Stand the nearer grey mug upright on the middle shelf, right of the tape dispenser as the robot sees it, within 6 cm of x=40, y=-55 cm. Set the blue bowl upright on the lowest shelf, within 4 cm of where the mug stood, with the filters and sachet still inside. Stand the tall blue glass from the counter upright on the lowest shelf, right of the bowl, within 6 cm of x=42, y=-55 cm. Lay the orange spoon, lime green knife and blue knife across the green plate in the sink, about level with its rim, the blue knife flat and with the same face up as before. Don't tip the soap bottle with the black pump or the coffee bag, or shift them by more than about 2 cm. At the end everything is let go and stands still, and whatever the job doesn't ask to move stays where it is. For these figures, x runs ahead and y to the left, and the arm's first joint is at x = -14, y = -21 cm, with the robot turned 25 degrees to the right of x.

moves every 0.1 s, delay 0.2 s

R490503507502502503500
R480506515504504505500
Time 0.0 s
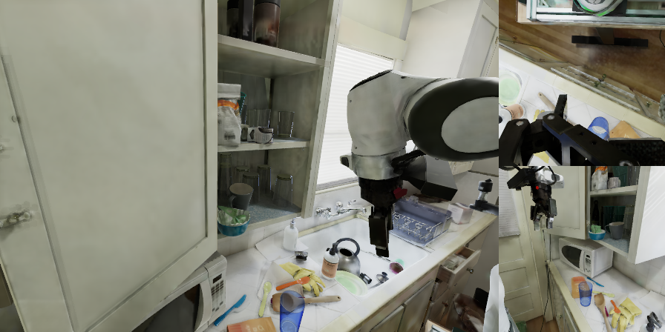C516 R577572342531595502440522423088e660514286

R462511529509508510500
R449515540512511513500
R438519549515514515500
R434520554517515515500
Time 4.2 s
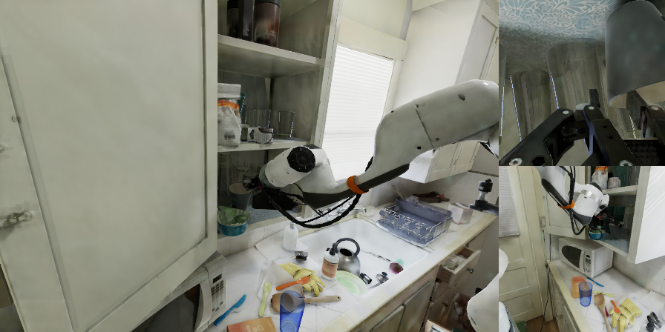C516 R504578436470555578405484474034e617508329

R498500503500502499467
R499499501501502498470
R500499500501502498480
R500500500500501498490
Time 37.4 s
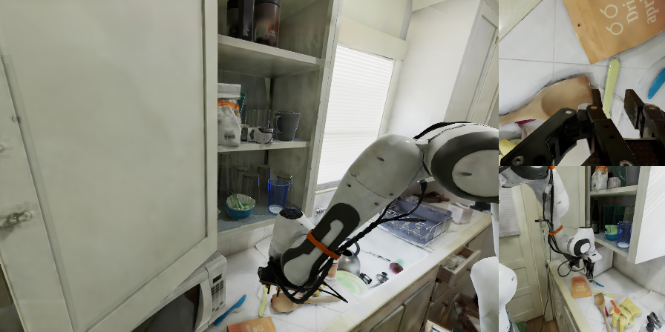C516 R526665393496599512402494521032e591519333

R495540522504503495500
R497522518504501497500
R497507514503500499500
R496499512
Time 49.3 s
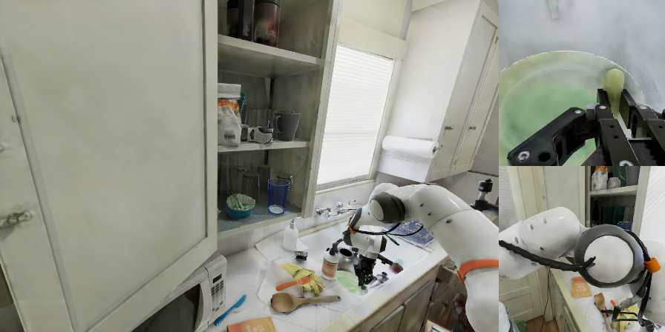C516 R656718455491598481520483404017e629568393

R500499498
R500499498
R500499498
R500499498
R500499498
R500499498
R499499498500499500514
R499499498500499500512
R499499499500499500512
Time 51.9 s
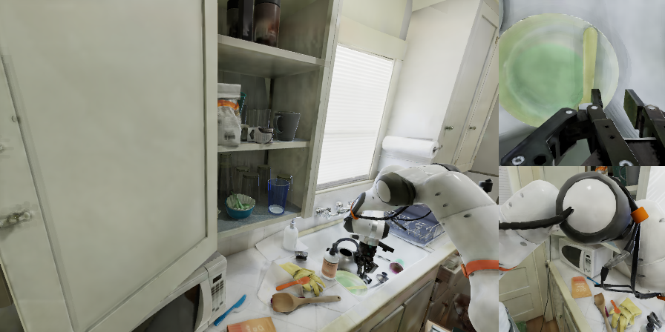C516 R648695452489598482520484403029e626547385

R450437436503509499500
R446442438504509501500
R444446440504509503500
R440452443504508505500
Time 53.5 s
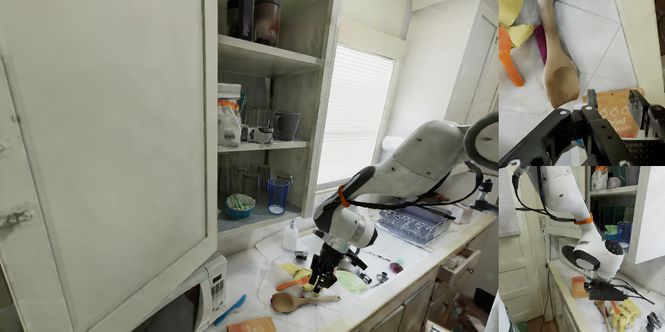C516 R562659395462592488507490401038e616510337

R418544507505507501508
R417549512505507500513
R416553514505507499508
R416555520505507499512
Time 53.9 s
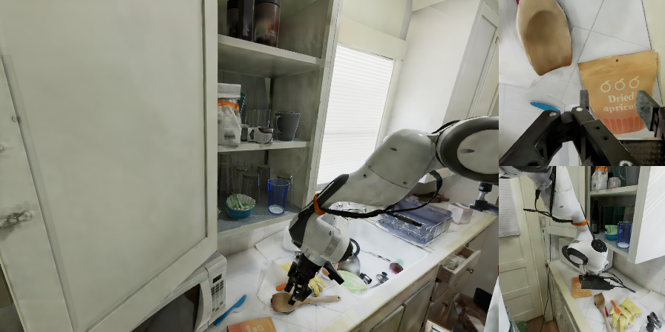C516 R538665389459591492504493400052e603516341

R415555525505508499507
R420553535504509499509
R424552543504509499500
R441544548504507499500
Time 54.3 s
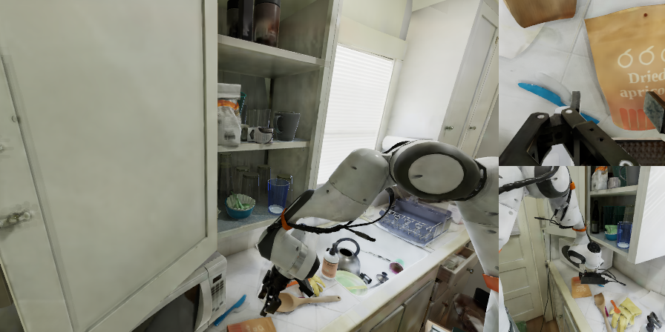C516 R514677390459591496502497400066e588528348

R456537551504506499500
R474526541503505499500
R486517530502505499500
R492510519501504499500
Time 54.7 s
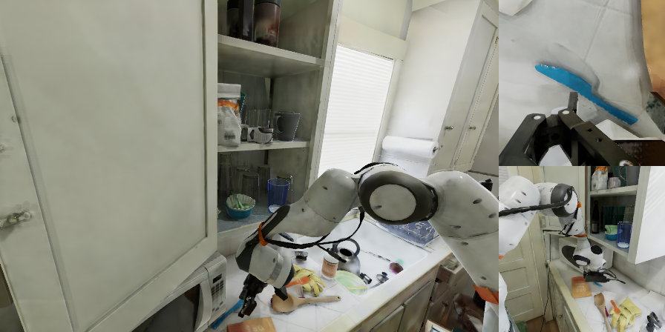C516 R497687398459591499499499400070e576542351

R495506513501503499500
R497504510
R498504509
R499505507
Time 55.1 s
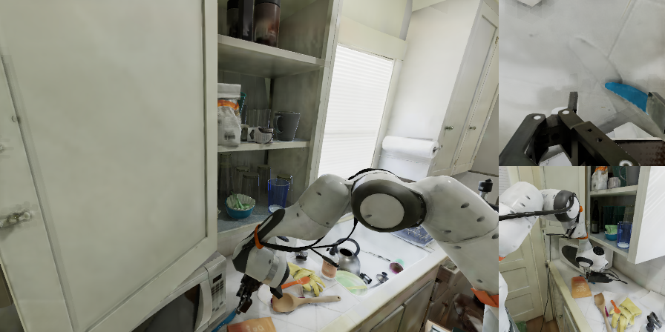C516 R494689402459591501497500400070e574546352

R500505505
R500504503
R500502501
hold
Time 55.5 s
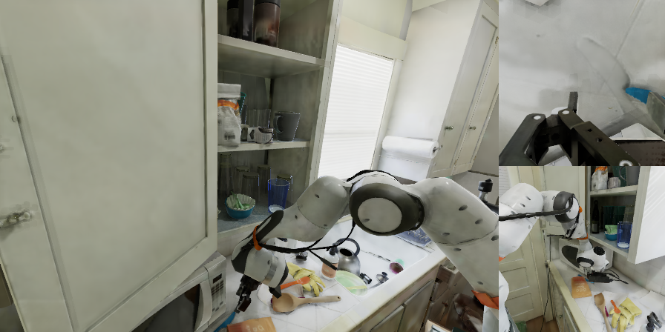C516 R494690404460591502495500400070e573548352

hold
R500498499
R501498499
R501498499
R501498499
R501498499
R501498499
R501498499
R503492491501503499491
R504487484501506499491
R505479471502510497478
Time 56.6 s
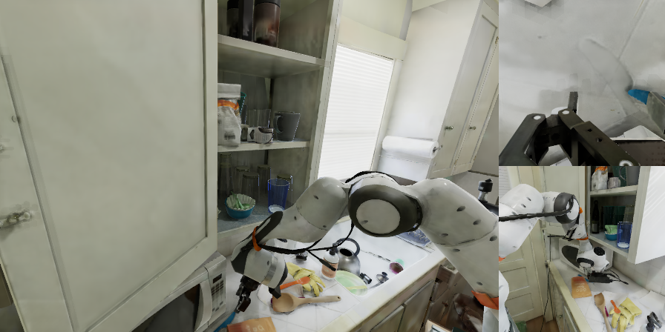C516 R494691405460592502495500400069e572548351

R507472462504514496485
R505469453504517497473
R503468449504519497483
R499472447503521499470
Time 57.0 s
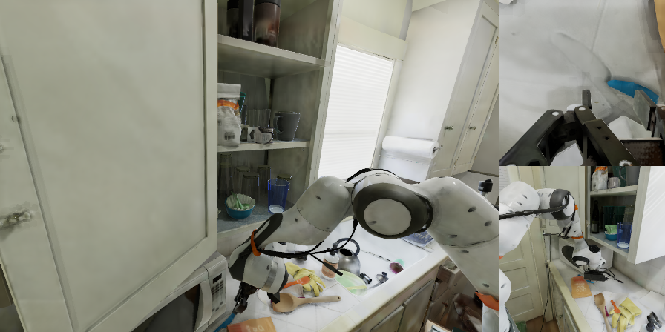C516 R492687398462592506486501401046e571545346

R496476449502522501479
R489482451501522503478
R485487454501523504488
R478493461502523505485
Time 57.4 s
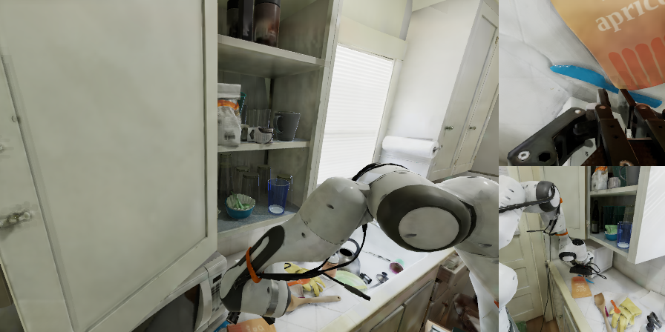C516 R488680381464592514468502405016e569539331

R472499466502522506494
R466507473504521507495e480530447
R460514480505520508500
R458522491506517508500
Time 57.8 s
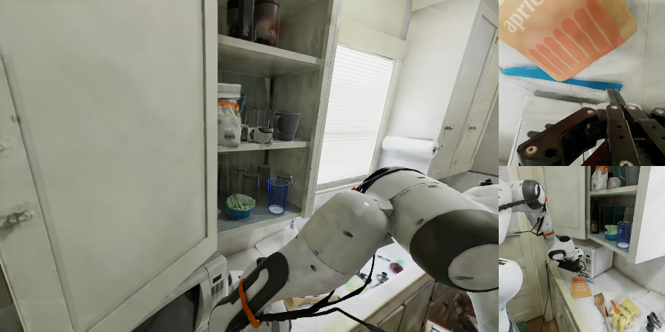C516 R481677365463591519449498414000e567540316

R457526499506515507500
R463529510506511505500e477557470
R469530517505507504500
R478524516504503502500
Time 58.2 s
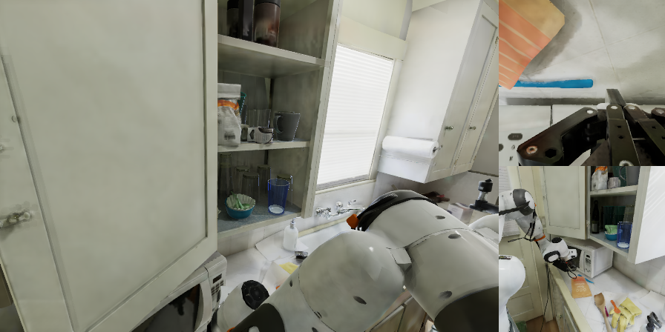C516 R470680358461588527436495423000e562549303

R486517515503502501500
R491509511
R493505507
R495503503
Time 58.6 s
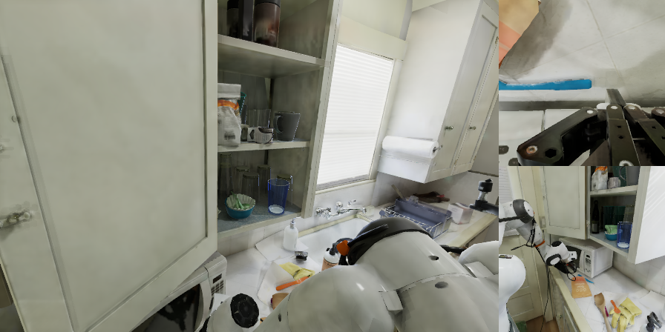C516 R465686361461587532433497426000e558559299

R497503502
R498504502
R500504502
R500503501
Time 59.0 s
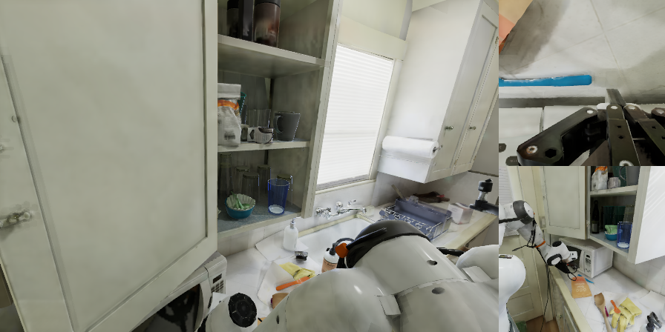C516 R464686362461586532432497426000e558560299

hold
hold
hold
hold
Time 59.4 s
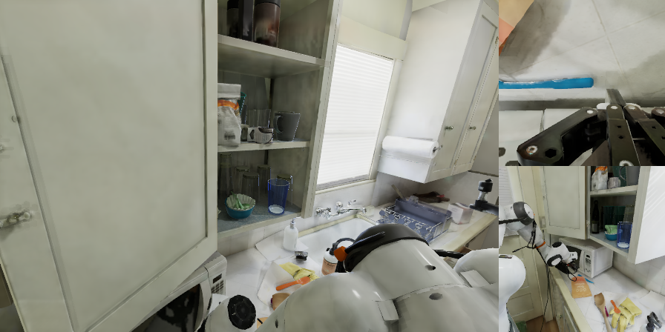C516 R464688363461586533432497426000e557562299

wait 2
R497507501499499500500e497505508
R494515502e494513510
R492518503
R492519504
R492516504
R493513503
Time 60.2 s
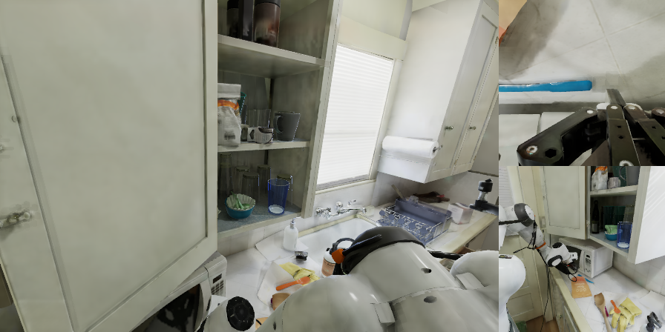C516 R463690363461586532433497426000e557563299

R496509504
R498506505
R502504507
R504502509
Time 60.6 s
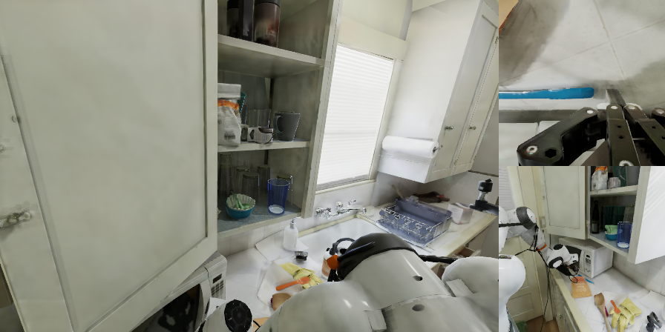C516 R462693364461586533433498426000e556567300

R507501512
R511500513499498500500
R515500514498498499500
R518500515498499498500
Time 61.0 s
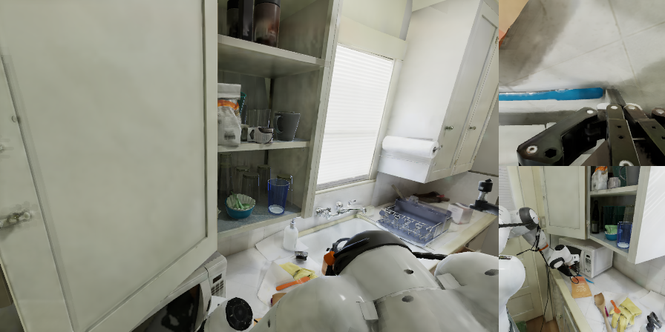C516 R462694367461586533432497427000e555567303

R520500515498499497500
R522501513497499497500
R523501509496498496500
R524501509496498496500
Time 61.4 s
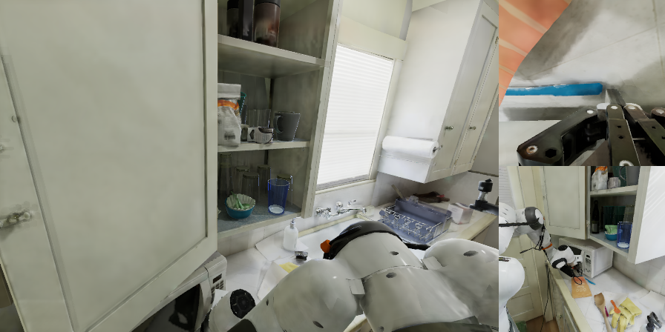C516 R465694372461586532432497427000e555565309

R525501509495498495500
R525501509495498495500
R525501508495498495500
R525501508495497495500
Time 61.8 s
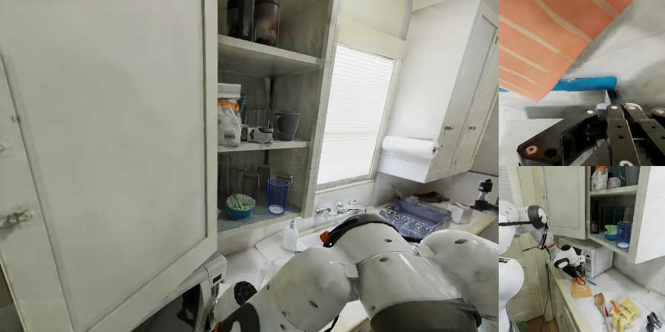C516 R468694377463588531432497427000e555563313

R524500507495497495500
R523498505495497495500
R520489500496498496500
R516480496497498497500
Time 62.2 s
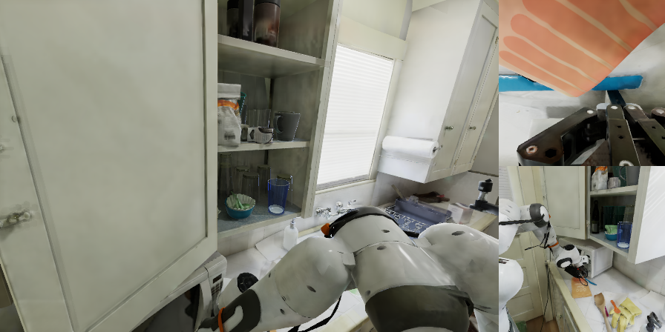C516 R472694381466590528432497427000e556561316

R513472492498498497500
R510466489498498498500
R508470490e513470494
R508477491
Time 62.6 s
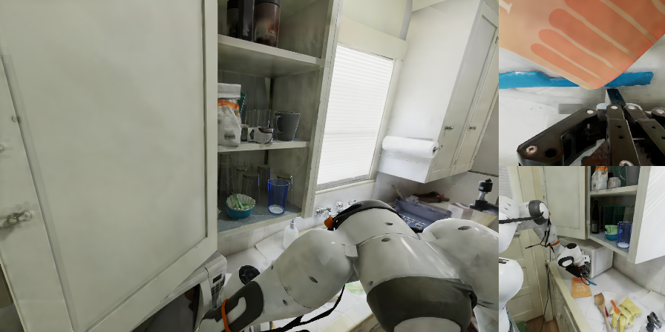C516 R475691382468591526432497426000e557558316

R510486493
R511493495
R510495495
R508495495
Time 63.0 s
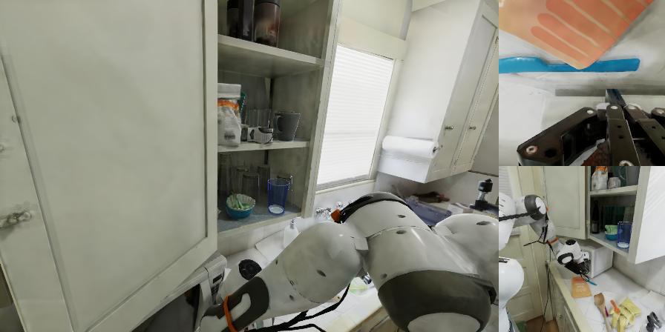C516 R475686381468591526433497426000e559554314

R506494495
R503495496
R501496496
R500499498
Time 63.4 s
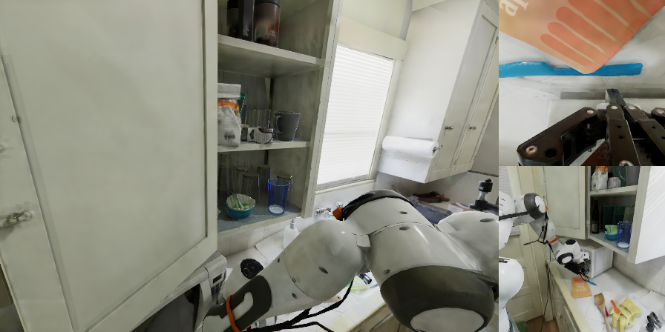C516 R477685381469591526433498426000e560552314

hold
R500502502
R499503502
R499502502
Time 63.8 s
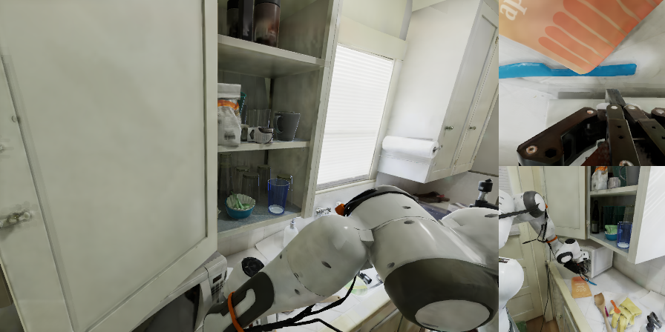C516 R477684379468592524433497426000e560550315

R498502501
R498501501
R498501501
R498501501
R498501501
R491503492502499502500
R485506483503499503500
R479508476504500504500
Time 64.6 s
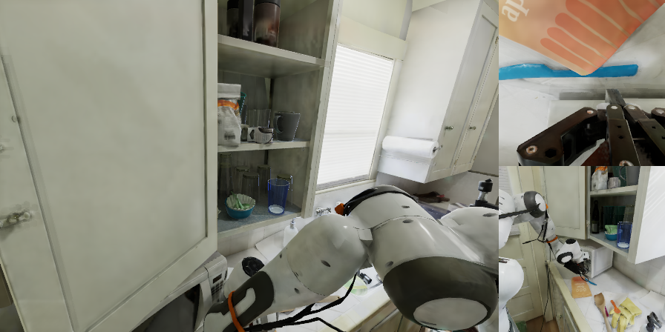C516 R477684380468592524433496426000e560550315

R476509474506501505500
R478515479507502505500
R480520485506503505500
R486523495505503504500
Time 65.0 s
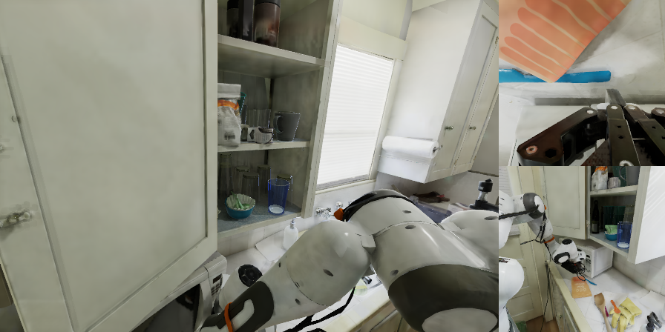C516 R472685372466591524435495424000e560552313

R490523504504503503500
R493518508504504503500
R494514509503504503500
R495510507502504503500
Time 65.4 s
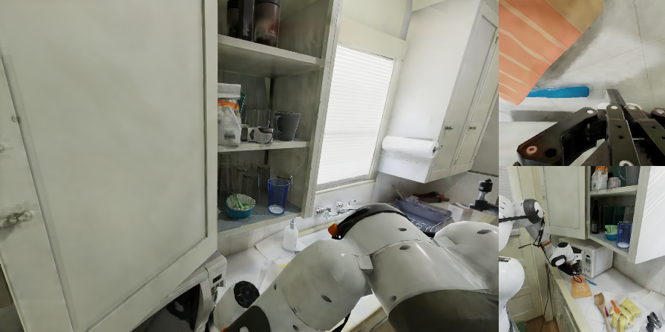C516 R469691367465590526436497423000e558557310

R495509505502503503500
R497506507502503503500
R500504509502503503500
R503504511502503502500
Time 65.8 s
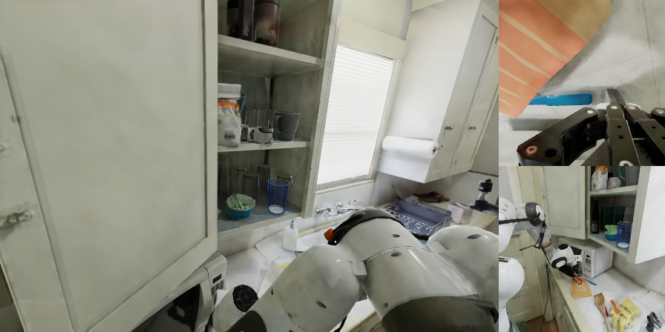C516 R469694368465590527435497424000e557560311

R505504513501502502500
R508504513501502500500
R510504513
R512505513499502498500e501499510
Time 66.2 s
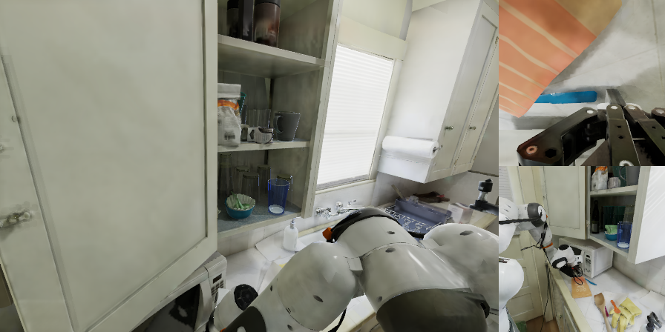C516 R469694370464589527434496425000e556560313

R513505511
R515505510498501497500
R517505509497501497500
R518505509497501496500
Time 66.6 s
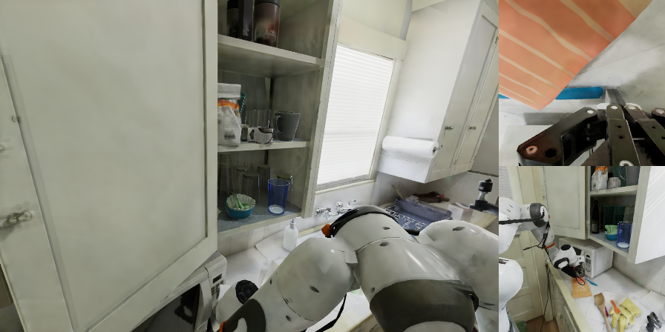C516 R470694374464589528434497425000e556560316

R519505508496501496500
R520505507496500496500
R520504507497500496500
R517500503498500496500e503491499
